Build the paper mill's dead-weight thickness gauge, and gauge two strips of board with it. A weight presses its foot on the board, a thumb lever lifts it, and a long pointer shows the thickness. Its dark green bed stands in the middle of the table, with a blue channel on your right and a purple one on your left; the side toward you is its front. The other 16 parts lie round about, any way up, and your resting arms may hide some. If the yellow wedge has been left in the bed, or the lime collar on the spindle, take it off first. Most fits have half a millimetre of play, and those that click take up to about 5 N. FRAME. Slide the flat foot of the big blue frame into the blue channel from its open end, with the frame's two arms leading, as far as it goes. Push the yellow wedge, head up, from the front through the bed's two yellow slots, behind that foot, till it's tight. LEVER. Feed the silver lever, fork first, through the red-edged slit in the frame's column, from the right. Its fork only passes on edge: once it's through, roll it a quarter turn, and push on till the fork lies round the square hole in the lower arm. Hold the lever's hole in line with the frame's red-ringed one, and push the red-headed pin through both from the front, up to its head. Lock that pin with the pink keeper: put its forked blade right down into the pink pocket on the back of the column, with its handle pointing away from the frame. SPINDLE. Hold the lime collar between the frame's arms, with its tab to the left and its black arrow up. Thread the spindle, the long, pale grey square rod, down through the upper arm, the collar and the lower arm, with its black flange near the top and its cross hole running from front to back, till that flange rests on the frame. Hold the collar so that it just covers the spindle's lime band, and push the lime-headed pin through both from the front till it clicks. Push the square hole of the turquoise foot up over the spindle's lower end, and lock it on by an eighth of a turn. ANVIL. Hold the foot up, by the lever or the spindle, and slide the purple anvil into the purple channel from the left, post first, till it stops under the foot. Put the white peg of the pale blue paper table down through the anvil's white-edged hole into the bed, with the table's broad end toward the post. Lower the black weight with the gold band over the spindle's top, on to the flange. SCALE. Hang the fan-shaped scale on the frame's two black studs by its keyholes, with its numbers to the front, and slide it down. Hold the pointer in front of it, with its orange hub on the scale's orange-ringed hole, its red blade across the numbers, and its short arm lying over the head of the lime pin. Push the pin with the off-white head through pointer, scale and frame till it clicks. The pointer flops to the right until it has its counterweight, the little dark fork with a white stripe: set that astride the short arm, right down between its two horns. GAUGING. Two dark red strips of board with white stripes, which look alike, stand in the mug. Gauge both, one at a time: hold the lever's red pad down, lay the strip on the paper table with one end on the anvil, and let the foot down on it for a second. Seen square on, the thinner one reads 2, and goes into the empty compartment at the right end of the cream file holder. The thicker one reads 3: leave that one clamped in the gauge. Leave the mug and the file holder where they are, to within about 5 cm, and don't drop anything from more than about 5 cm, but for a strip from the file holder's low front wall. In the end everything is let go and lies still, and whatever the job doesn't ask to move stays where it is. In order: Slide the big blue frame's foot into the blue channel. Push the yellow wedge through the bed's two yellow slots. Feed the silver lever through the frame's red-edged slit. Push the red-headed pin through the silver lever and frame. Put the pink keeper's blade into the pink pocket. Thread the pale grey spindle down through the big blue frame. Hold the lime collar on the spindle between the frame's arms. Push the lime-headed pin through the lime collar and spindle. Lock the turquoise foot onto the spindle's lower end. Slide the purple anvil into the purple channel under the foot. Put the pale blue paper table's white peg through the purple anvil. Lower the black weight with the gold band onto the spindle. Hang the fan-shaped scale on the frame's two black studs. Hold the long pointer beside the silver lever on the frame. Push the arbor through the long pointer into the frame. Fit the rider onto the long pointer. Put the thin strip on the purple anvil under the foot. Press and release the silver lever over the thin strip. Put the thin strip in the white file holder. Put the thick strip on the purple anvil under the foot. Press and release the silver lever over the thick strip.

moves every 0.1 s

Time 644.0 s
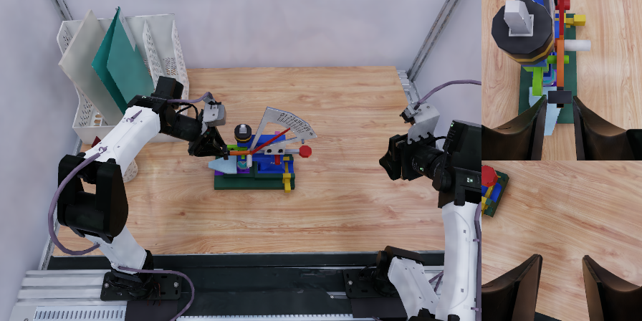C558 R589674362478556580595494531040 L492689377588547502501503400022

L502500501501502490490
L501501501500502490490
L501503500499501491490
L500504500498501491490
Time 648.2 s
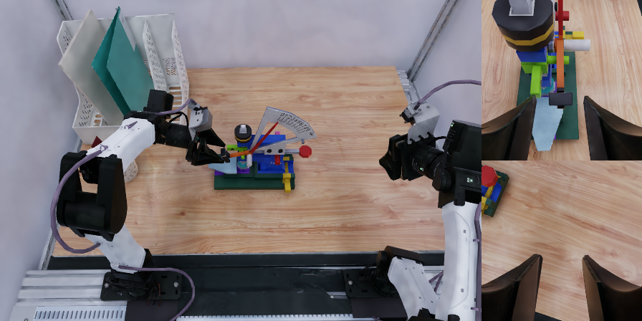C558 R589674362478556580595494531040 L492691377596529501501502400044

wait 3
L499501499
L499501498499500500500
L497499496498501500500
L495497493
L491494492497501500500
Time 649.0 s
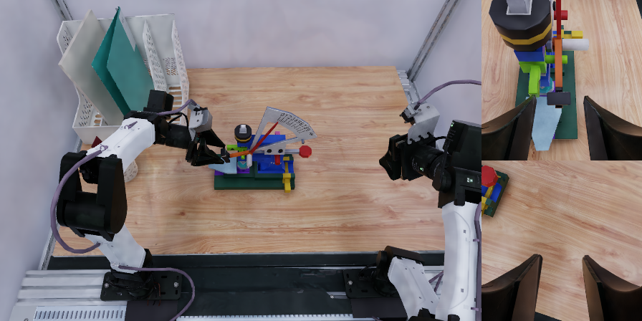C558 R589674362478556580595494531040 L491692376596530501500501400044

L488489494
L484483498
L483480499
L485482498
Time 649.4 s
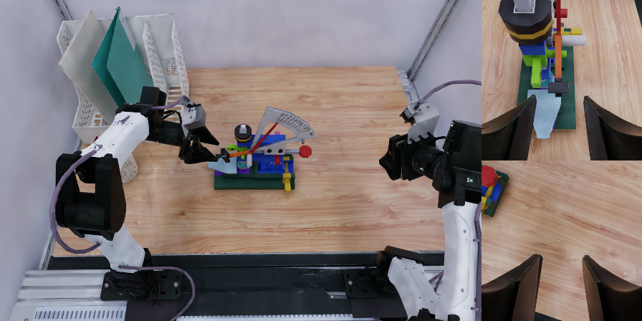C558 R589674362478556580595494531040 L487688376595531502501502400044

L487486498
L489491494495500501500
L489492492493499502500
L486493486487496507500
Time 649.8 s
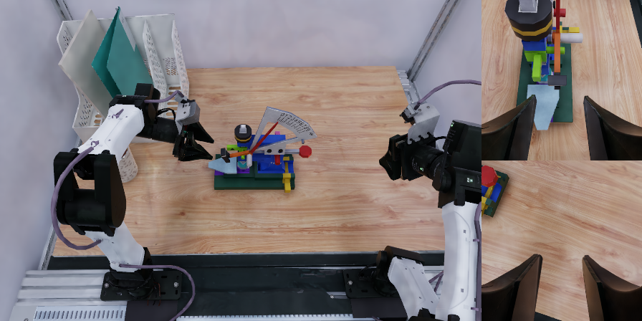C558 R589674362478556580595494531040 L484685376595531501502498400044

L482493483482493513500
L475493481475488520500
L470491479470484526500
L465489480468479529500
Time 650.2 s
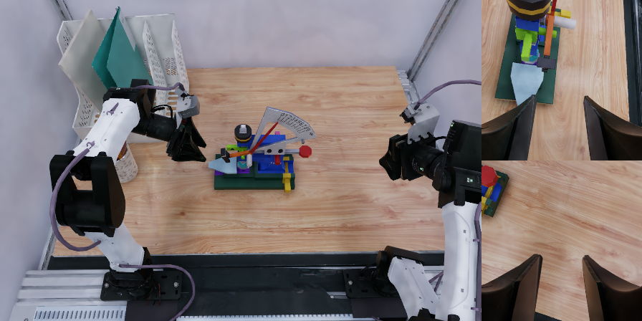C558 R589674362478556580595494531040 L479684373589545502512479403044

L463488481467475531500
L462491482468472532500
L461493483468469532500
L460494485471467531519
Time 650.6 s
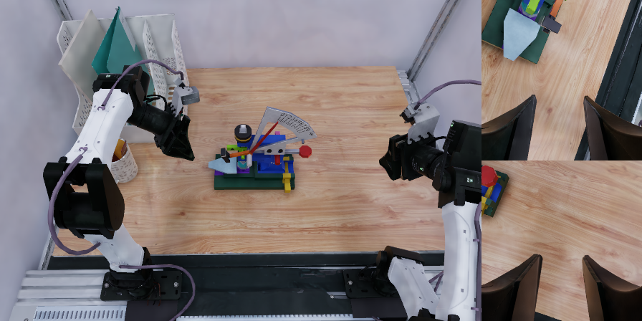C558 R589674362478556580595494531040 L471682371574568505541461418046

L460494487473465531519
L460494489476463531514
L459494491478461531500
L459495493480460530500
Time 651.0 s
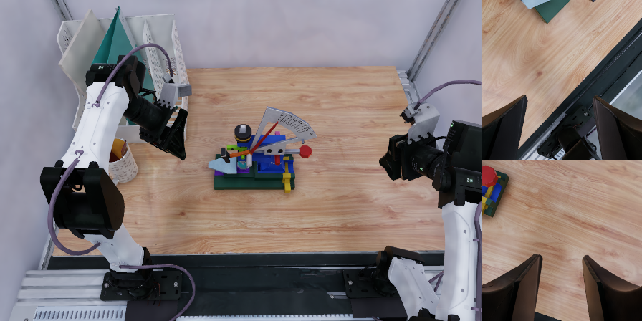C558 R589674362478556580595494531040 L462680370552585509574461445063

L459497495482459530500
L460498497485457529500
L460500499487456529500
L460502501490455529500
